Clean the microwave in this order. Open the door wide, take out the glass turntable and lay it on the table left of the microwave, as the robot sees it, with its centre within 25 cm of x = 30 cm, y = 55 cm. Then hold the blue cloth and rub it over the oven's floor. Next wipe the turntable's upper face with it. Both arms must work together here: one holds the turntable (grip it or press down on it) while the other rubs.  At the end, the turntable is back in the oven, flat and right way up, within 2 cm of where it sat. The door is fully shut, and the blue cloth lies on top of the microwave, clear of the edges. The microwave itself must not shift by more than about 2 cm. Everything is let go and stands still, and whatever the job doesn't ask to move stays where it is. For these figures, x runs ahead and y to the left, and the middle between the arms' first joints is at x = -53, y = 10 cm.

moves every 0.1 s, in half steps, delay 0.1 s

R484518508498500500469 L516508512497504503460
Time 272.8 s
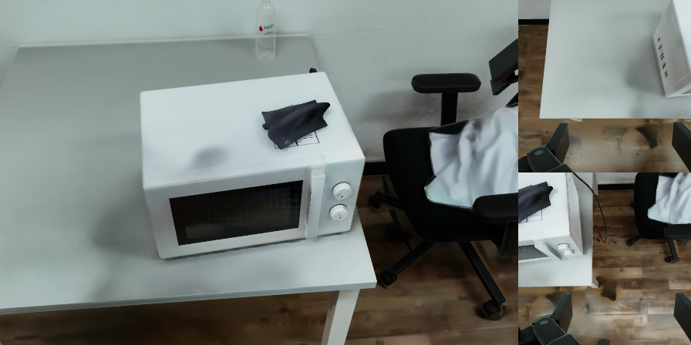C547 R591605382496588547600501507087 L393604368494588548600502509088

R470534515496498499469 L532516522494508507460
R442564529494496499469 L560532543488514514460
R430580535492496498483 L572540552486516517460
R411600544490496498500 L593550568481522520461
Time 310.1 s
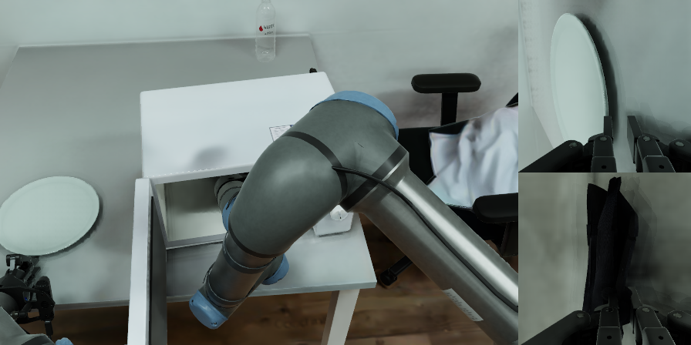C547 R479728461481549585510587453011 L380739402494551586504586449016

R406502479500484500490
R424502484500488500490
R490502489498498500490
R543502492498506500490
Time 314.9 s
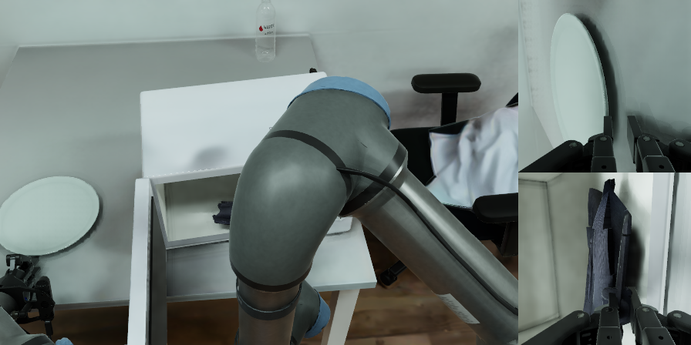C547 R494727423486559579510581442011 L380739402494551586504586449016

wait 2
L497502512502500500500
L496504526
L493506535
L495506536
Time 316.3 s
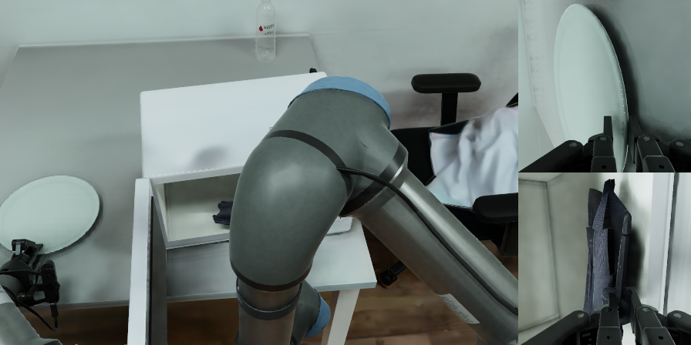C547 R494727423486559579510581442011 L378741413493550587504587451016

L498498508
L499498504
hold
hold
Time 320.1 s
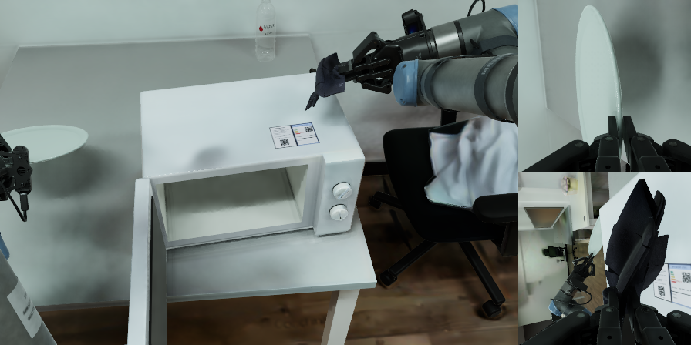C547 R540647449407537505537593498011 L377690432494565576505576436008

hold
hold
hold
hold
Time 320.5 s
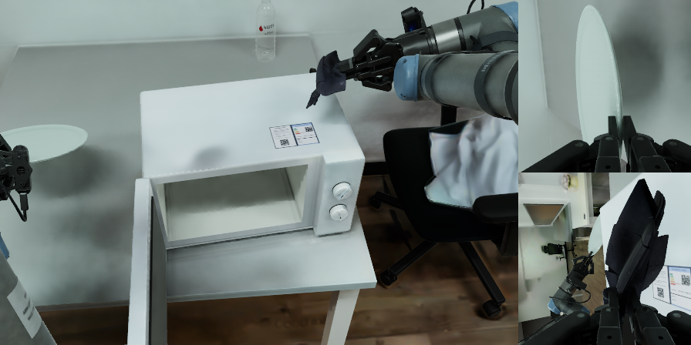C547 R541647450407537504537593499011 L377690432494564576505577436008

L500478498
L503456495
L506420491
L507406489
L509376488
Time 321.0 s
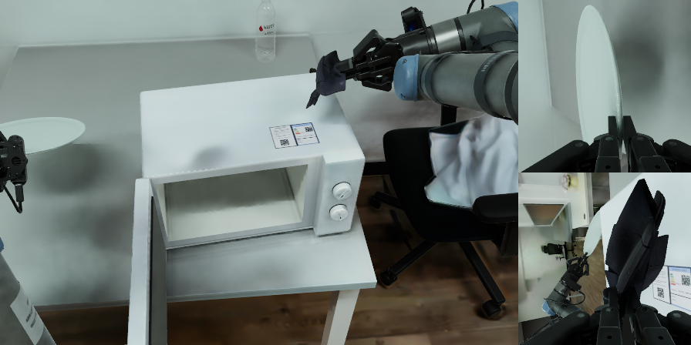C547 R541647450407537504537593499011 L377678431494564576505577436008

L510362486
L514346485
L518346486
L542352488500498500493
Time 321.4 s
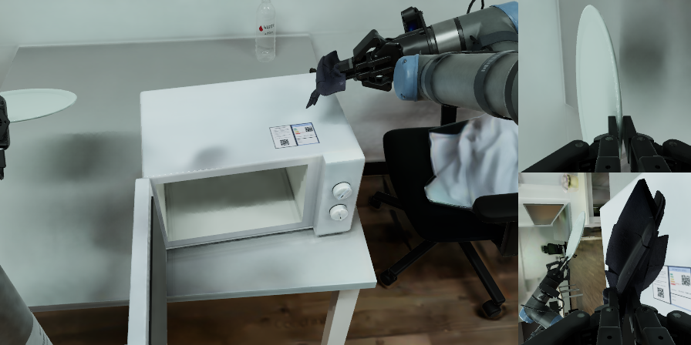C547 R541647450407537504537593499011 L379656428494564576505577436008

L562360490500494500493
L600388493500490500493
L618410498500488500493
L644450502500486498493
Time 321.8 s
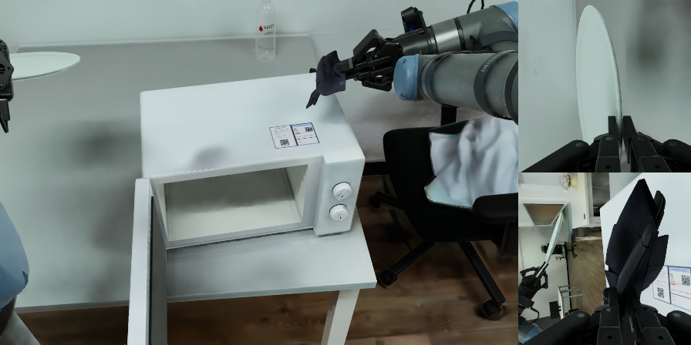C547 R541647450407537504537593499011 L395631427490564576508577436008

L648470507500484500493
L656494509500484500493
L654498510500484500493
L654504510500484500493
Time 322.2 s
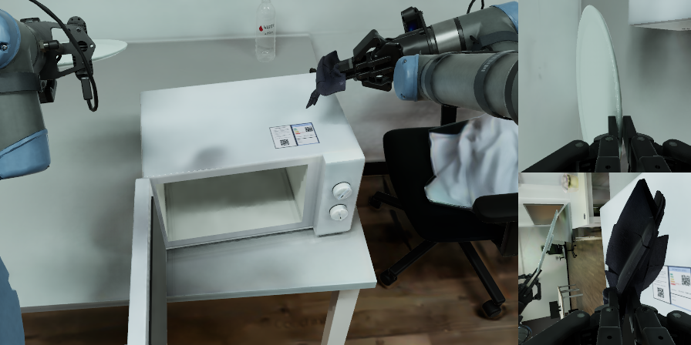C547 R541647450407537504537593499011 L422628428483564575514577437008

L654502510500484500493
L654504510500484500493
L654504508500484500493
L656504509500484500493
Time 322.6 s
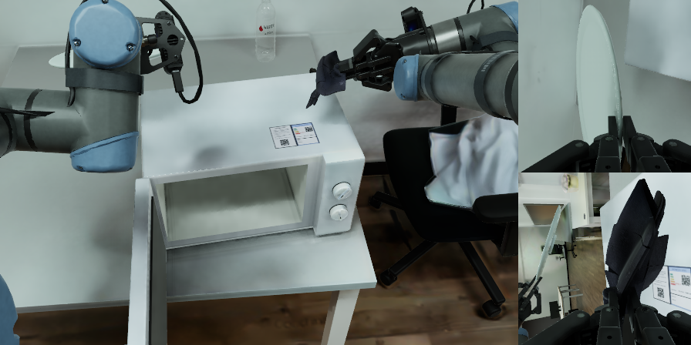C547 R541647450407537504537593499011 L450628430476564573521577440008

L654504508498484500493
L654504510498482500493
L652504510500482500493
L640514507501484502493
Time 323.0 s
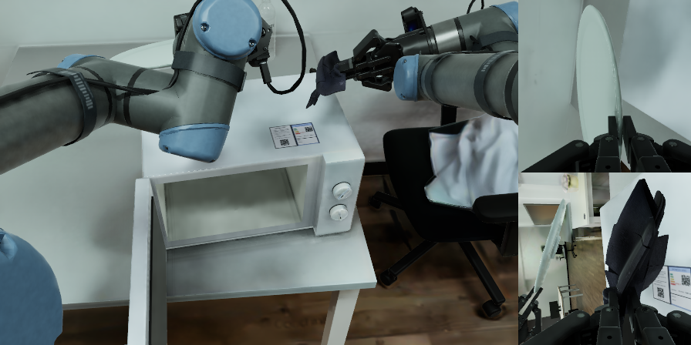C547 R541647450407537504537593499011 L478628432468564570527577442008

L625524501501488502493
L582548493501492502493
L550564489503496503493
L516574483507498506493
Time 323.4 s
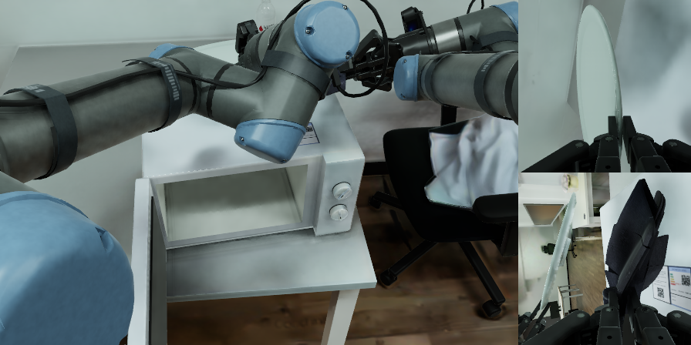C547 R541647450407537504537593499011 L496634432464563569530578445008

L515570481509500506493
L510566476513500507493
L513564472516500510493
L513562470520498513493
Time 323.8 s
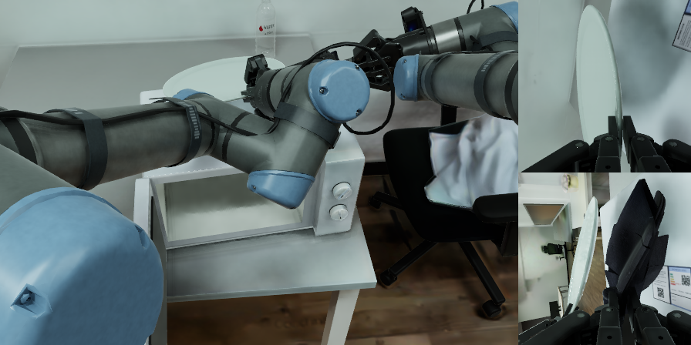C547 R541647450407537504537593499011 L498646428462556574527583451008

L514560468520498513493
L513556472518500511493
L510556474518500511493
L507552479516500510493
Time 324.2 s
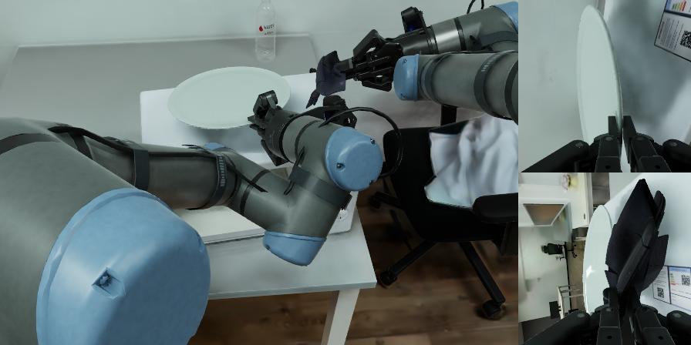C547 R541647450407537504537593499011 L501655423458544580521590462008

L507552481516500512493
L506548485512500509493
L505546487512500509493
L502540490509498506493
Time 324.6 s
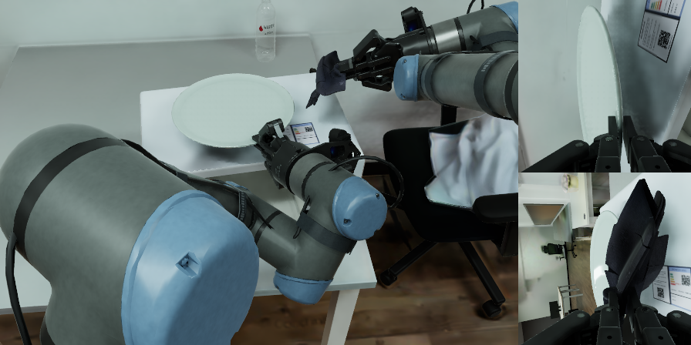C547 R541647450407537504537593499011 L503664420456534583517594471008

L502538490509500506493
L501532494507500506493
L501530494505500505493
L499528496505498505493
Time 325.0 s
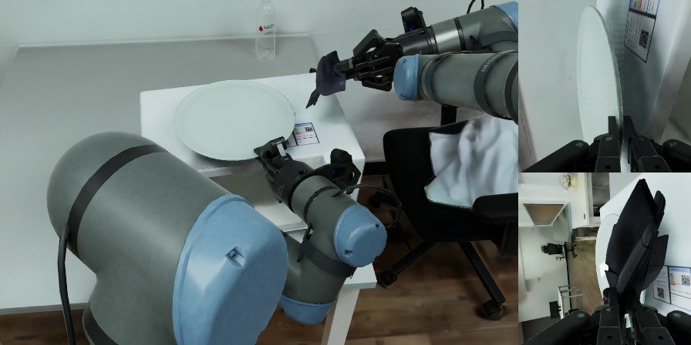C547 R541647450407537504537593499011 L503670419455528585513596475008

L501528494
L501526496505500503493
L501524496
L499516498
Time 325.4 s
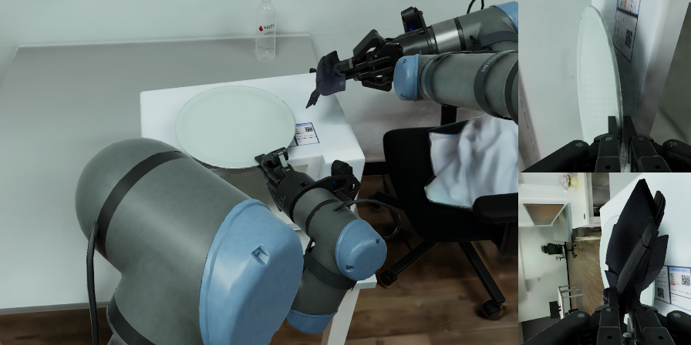C547 R541647450407537504537593499011 L503674418455525586512597478008

L499510498
hold
hold
hold
L498502500501500502519
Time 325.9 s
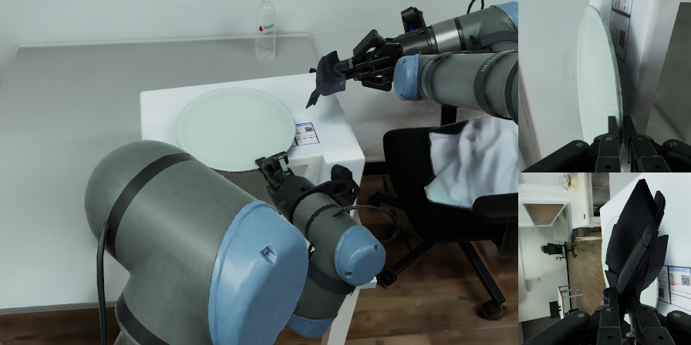C547 R541647450407537504537593499011 L503675418455525586512597478008

L498500500501500502519
L497504503500500502519
L496508509498500500508
L493510513
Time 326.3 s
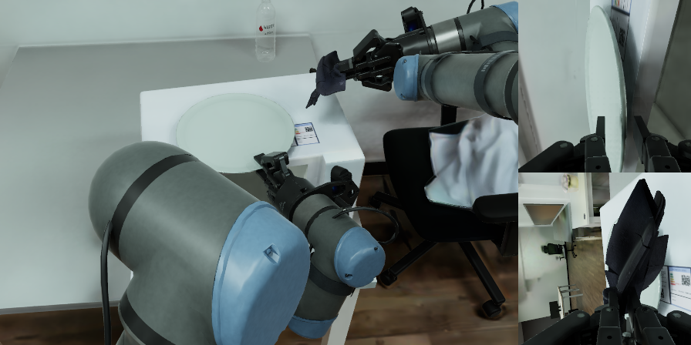C547 R541647450407537504537593499011 L503675418454524586511597479027

L493508513
L496508509
L499504504
hold
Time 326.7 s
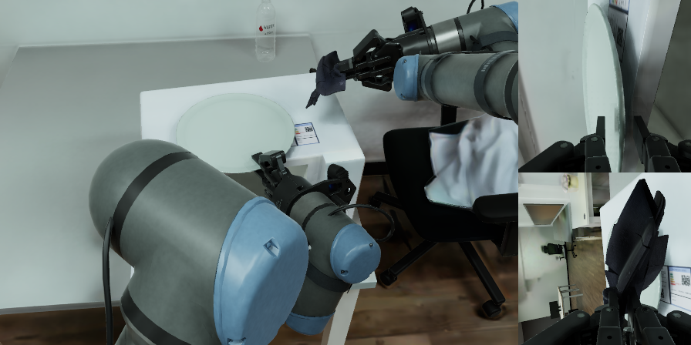C547 R541647450407537504537593499011 L502676420454525586512597478027

hold
hold
R477504492500496502490 L500502500500500500474
R452506486500494502490 L500502500500500500474
R410512474498486501490 L500502500500500500475
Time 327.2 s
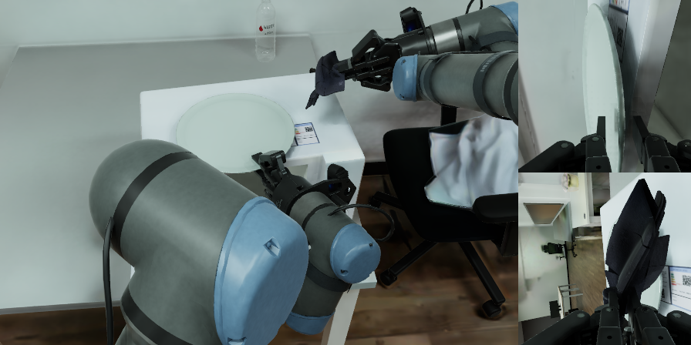C547 R537647449407537503537593499011 L502676420454525586512597478009

R389514467498484501490 L500500500500500500492
R364520459500478502490 L500500500500500500492
R354518457500478502490 L500500500500500500492
R346520455500476502490
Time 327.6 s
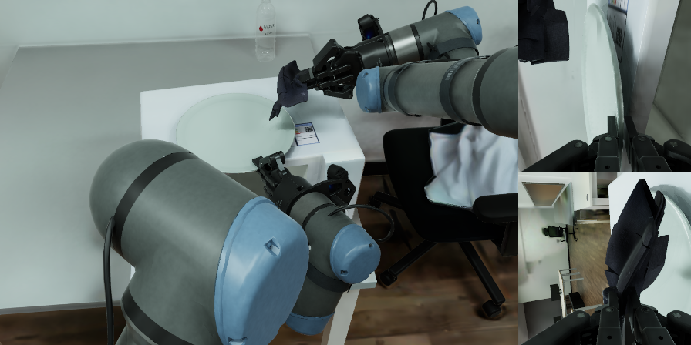C547 R515650442407536491536593503011 L502677420454525586512597478009

R348518457500476502490
R350520458500476502490
R348520457500476502490
R402542470503482488490
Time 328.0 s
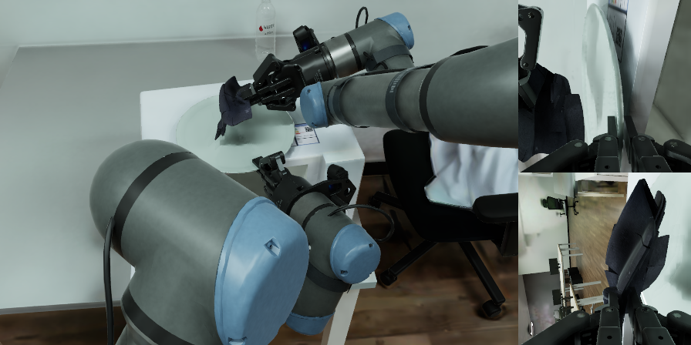C547 R487654435409535477534594508011 L502677420454525586512597478009

R459566484508486477490
R518574500510494467490
R532562506509498471490
R535540508508500477490
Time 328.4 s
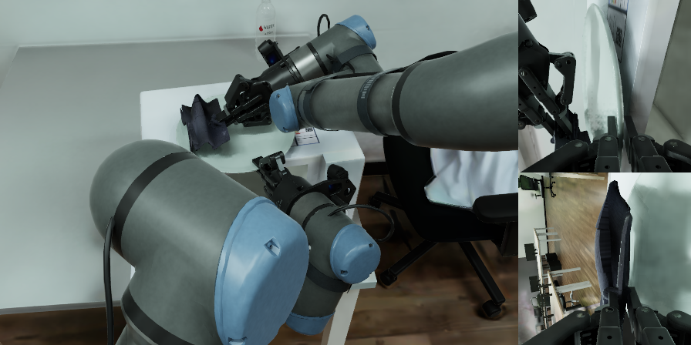C547 R483665433416548474546588513011 L502677420454525586512597478009

R527530507507500481490
R513512505505500489490
R505504503
hold
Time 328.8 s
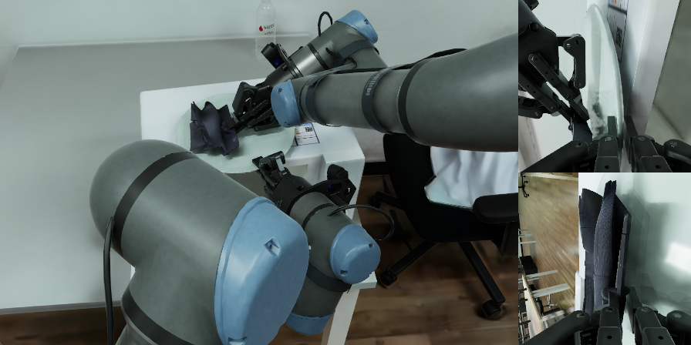C547 R488670434422557476555582516011 L502677420454525586512597478009

hold
hold
hold
R523500508
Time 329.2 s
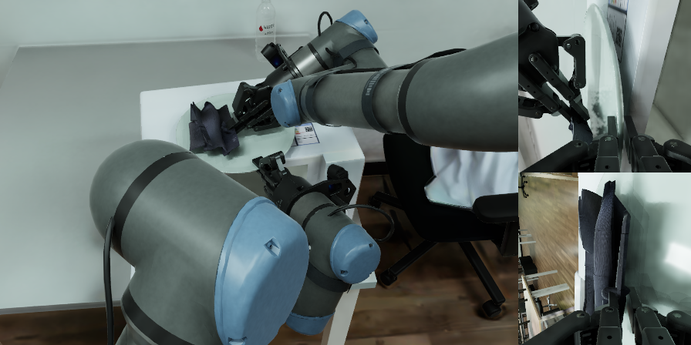C547 R488670434422557476555582516011 L502677420454525586512597478009

R546500513
R578500525
R590498528
R597498532
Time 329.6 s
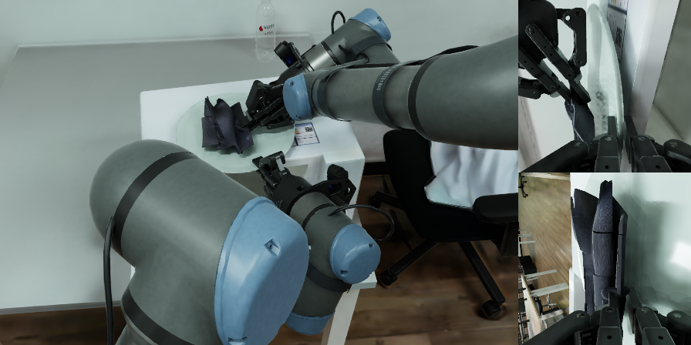C547 R499670437422558476555582516011 L502677420454525586512597478009

R598498530
R580496526
R567498522
R507500506
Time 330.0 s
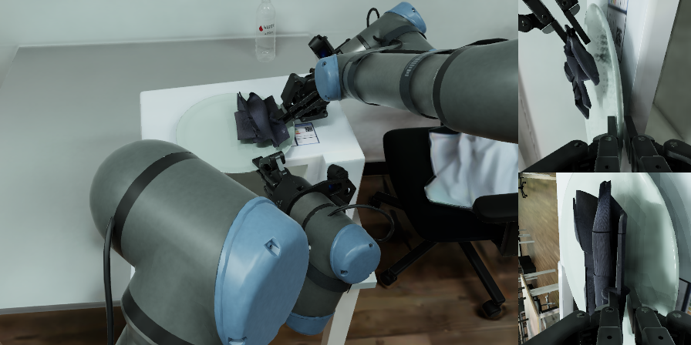C547 R513670442422558476555582516011 L502677420454525586512597478009

R465500493
R416502480
R405500475
R395500473
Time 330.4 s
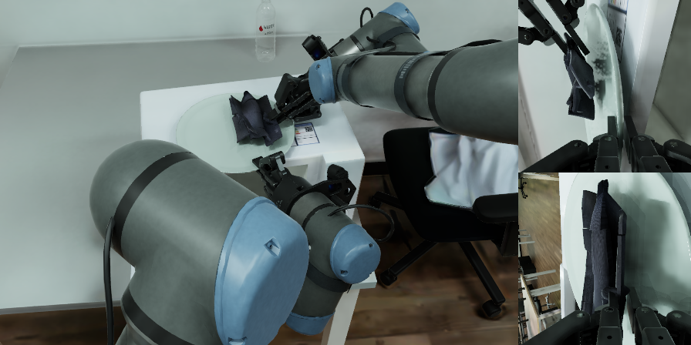C547 R503669440422557476555582517011 L502677420454525586512597478009

R395504473
R413506477
R429506481
R488506499
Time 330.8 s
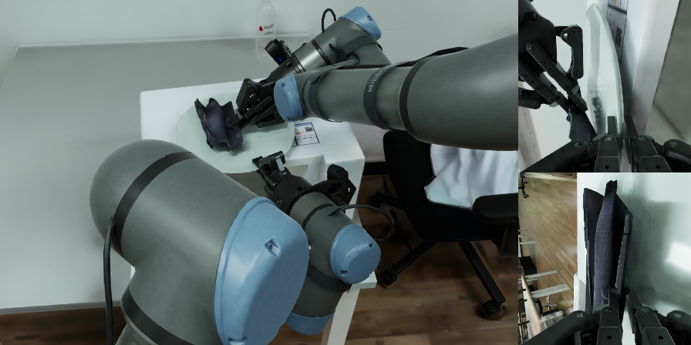C547 R488669436422557476555582517011 L502677420454525586512597478009

R532506514
R581504530500500498490
R594504535
R604502539
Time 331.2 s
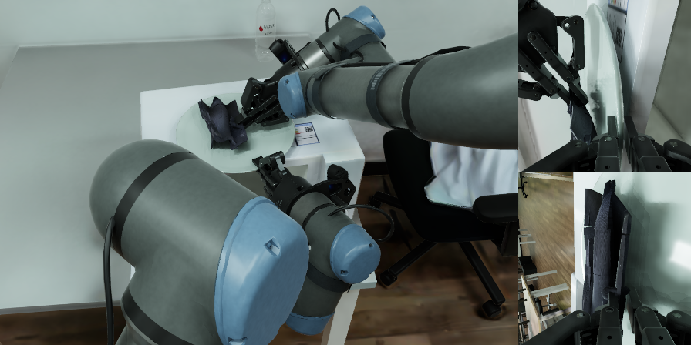C547 R496670439422558476555582517011 L502677420454525586512597478009

R604502539
R587500533
R570502527
R512502509
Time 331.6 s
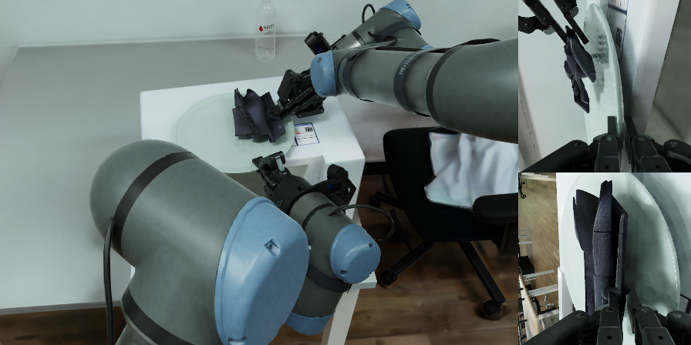C547 R512670445422558476556581517011 L502677420454525586512597478009

R466502496500500498490
R416502480
R403502475
R396502471
